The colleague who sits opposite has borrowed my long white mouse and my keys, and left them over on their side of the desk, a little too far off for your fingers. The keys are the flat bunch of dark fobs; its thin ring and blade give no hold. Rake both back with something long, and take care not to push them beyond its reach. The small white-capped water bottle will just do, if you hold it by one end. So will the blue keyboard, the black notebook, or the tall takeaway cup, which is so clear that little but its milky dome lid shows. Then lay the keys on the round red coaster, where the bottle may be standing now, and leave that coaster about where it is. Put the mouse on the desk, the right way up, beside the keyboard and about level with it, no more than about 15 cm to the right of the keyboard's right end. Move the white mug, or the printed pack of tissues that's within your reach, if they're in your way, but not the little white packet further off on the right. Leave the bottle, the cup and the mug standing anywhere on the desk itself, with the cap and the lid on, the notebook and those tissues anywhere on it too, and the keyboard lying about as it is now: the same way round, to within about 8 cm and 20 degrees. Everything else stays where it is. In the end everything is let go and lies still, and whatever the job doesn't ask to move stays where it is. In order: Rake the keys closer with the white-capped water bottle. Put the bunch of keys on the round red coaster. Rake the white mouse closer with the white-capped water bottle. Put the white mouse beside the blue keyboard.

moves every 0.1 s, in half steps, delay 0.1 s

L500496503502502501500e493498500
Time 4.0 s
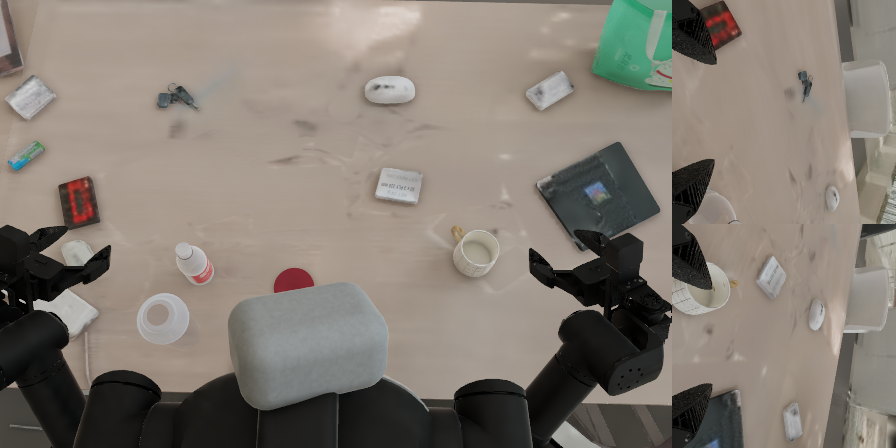C569 R599769344470559575593500537093e562760243 L381770348534558574592498460093e404757237

L507482510502508504500e474490501
L514468518502514511500e449478502
L527458528501522516500e428466503
L544454528500528517500e411452506
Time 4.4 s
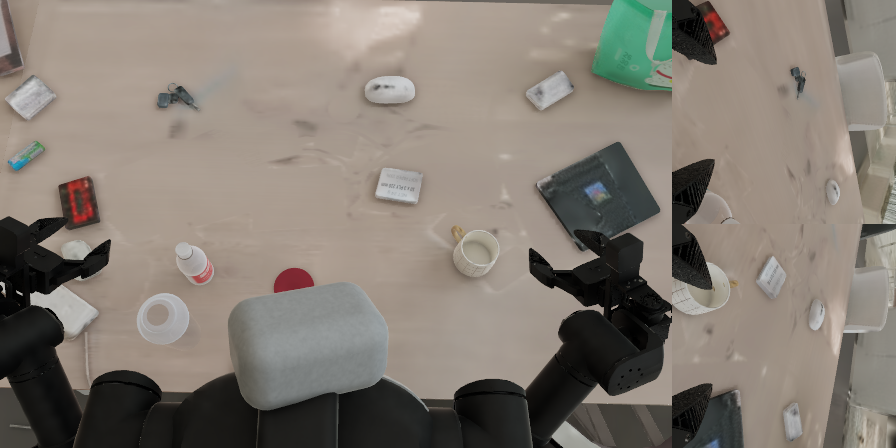C569 R599769344470559575593500537093e562760243 L383765352536558573589502454093e397754237

L558458523498532519500e403436510
L570468513493538520500e399422514
L580484500486540522500e399410524
L584502485482538524500e407400530
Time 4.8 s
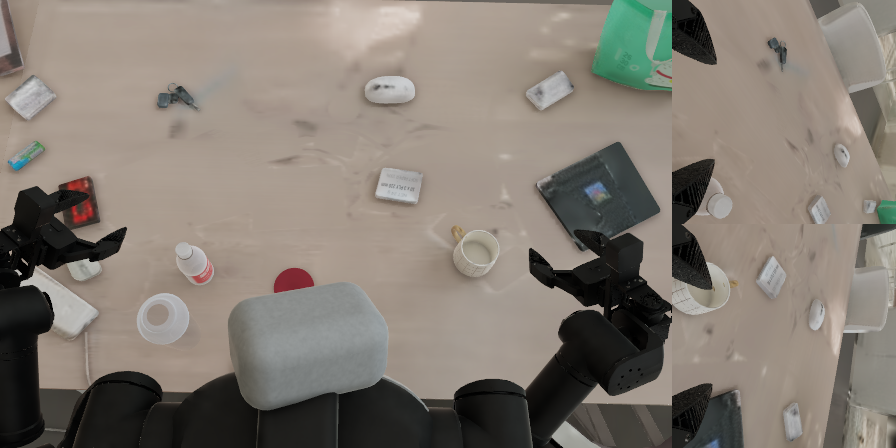C569 R599769344470559575593500537093e562760243 L396757356545565561574511434093e378741240

L584518468479538522500e419396534
L573532452476536522500e433394540
L559540444473532522500e446398542
L546542439473526520500e460408543
